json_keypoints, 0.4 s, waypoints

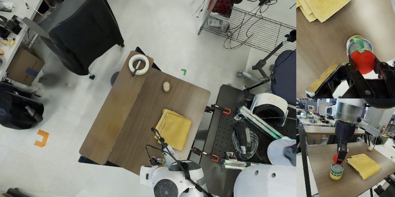R 527 294 106, -2 -1 -100, -88 48 2, 39. Camera 643 166 949, 9 -21 -97, -92 -38 0
{"arm": {"points": [529.8, 294.9, 226.3, 553.0, 279.3, 105.9, 501.0, 308.0, 106.8]}}

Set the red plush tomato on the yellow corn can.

{"arm": {"points": [521.3, 296.3, 213.5, 530.4, 291.8, 93.6, 512.4, 300.5, 93.5]}}
